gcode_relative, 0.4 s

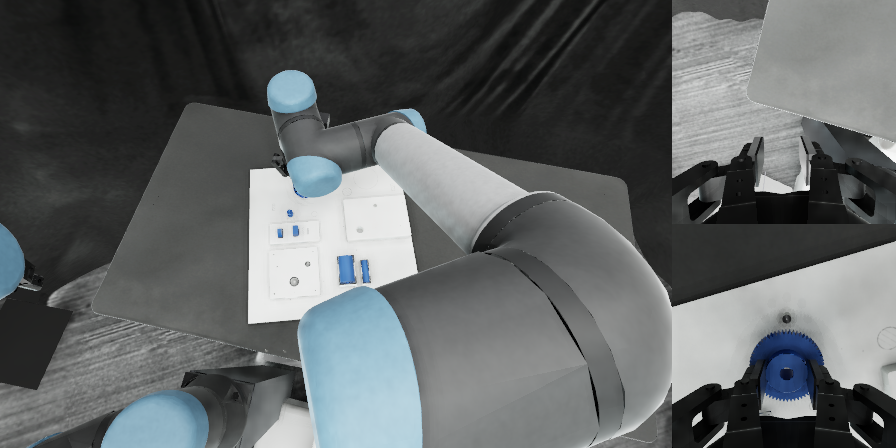R 515 167 60, 0 1 -100, 0 -100 -1, 31. L 164 506 268, 0 0 -100, 26 -96 0, 29. Camera 143 26 758, 37 7 -93, 18 -98 0

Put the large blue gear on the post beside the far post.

T1 G91 G1 X0.0 Y0.3 Z-2.1 A0.0 B0.0 C0.0 S0.4
T2 G91 G1 X0.0 Y0.0 Z0.0 A0.0 B0.0 C0.0 S29.0
